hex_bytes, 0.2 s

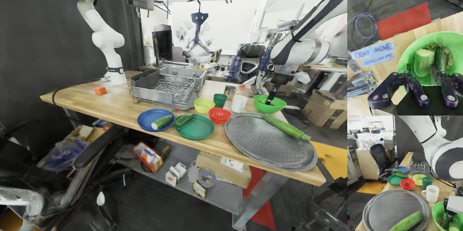R 570 312 643, 0 100 0, -66 0 -75, 48. Camera 359, 1 54 84, 100 -2 0

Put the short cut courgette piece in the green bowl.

7F37F363980080080075B
